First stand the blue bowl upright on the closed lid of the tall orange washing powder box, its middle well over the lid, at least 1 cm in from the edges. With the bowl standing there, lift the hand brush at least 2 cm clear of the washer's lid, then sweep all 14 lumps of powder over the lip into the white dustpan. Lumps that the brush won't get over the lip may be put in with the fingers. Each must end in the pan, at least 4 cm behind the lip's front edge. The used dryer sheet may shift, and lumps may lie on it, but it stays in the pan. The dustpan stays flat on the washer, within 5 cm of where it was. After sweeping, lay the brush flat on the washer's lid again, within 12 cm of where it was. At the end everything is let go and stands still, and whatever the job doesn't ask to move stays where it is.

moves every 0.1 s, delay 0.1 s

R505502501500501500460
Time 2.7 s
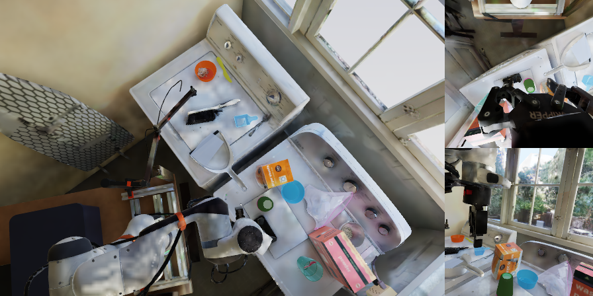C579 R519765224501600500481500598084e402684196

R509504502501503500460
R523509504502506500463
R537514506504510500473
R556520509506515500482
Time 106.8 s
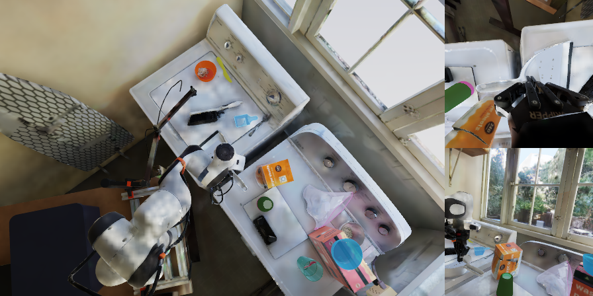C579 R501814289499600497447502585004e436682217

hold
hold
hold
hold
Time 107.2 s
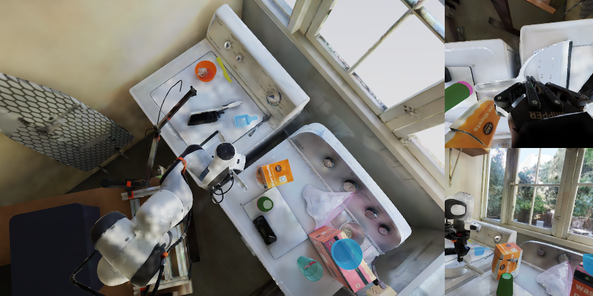C579 R501814290499600497447501585004e437682217

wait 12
R498499504500502500497
R495500509501503499497
R489504522502507499497
R485507534503510499497
R487523534503508499497
R490539531503506499497
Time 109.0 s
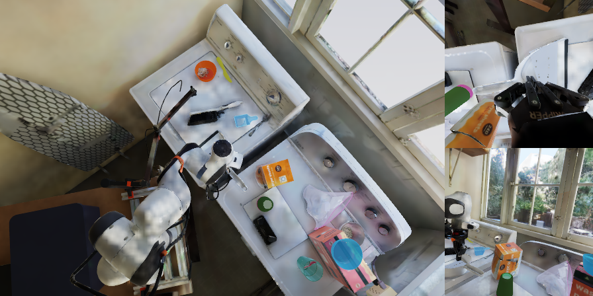C579 R498814294501600497454503589004e439683218

R495547523503504501497
R496550518504502502497
R497542515504501503497
R498534513504501503497
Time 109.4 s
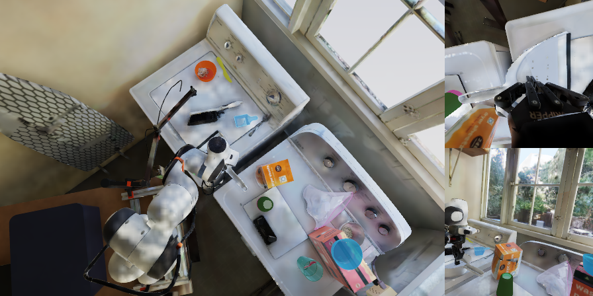C579 R497825297502600497456504590004e447685221

R499522512504501502497
R499514512503501501497
R499508512503501501525
R499506512503500500525
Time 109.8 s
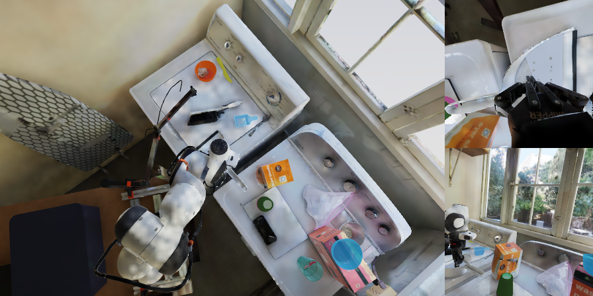C579 R497829297500600497456502590005e452686222

R499506511503500500522
R498507510503500501512
R498507508
R499505506
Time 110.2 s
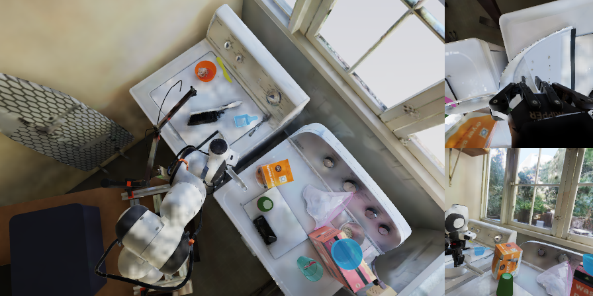C579 R496830299501600499456501590028e453687223

R500503504
R501501502
hold
hold
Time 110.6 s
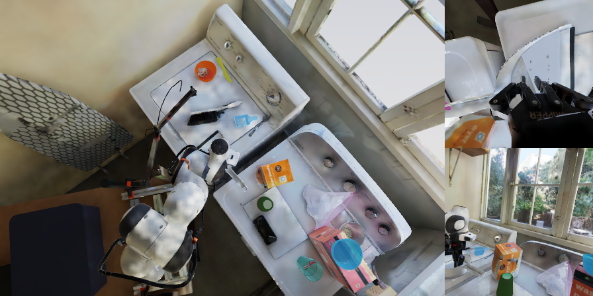C579 R497831300500600500456500590028e454688223

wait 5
R499493499
R499487499
R499470498
R499454497
R504445483498505499500
